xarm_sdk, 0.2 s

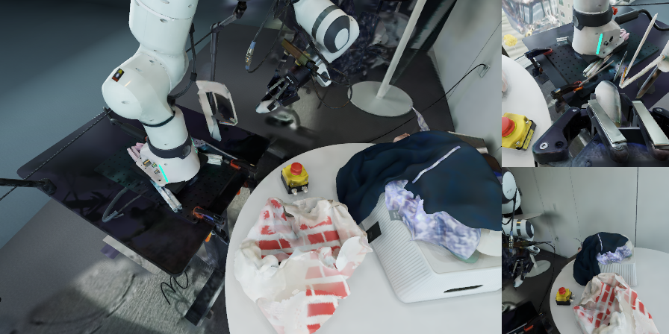R 181 286 196, -47 -65 -59, -82 57 3, 39. Camera 490 -368 696, -33 57 -75, 87 50 0
arm.set_servo_cartesian([181.4, 285.5, 195.6, 177.4, -53.9, -122.7])
arm.set_gripper_position(377)

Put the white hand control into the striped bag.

arm.set_servo_cartesian([229.1, 264.9, 177.0, 180.2, -48.5, -122.3])
arm.set_gripper_position(3)
